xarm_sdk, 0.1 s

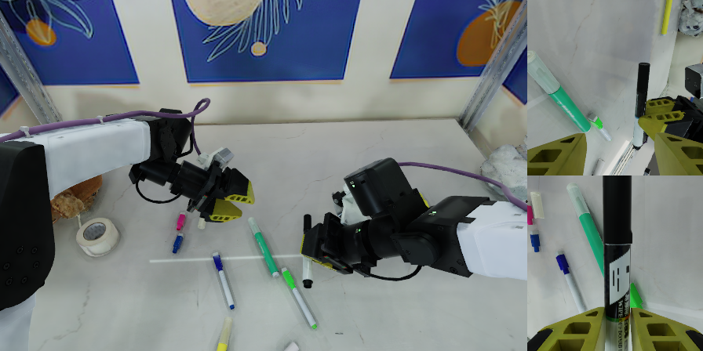R 306 -53 73, 29 56 -77, -14 -77 -62, 15. L 393 62 103, -13 -84 -53, 0 -54 84, 43. Camera 40 38 560, 68 -3 -73, -4 -100 0
right.set_servo_cartesian([306.1, -53.0, 73.4, -141.4, -8.4, -17.0])
right.set_gripper_position(134)
left.set_servo_cartesian([392.7, 62.0, 102.7, 122.3, 4.0, -6.6])
left.set_gripper_position(388)

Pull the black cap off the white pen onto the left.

right.set_servo_cartesian([316.6, -39.9, 97.2, -133.9, -9.8, -17.4])
right.set_gripper_position(0)
left.set_servo_cartesian([395.3, 0.4, 111.5, 112.7, 1.6, -6.6])
left.set_gripper_position(395)
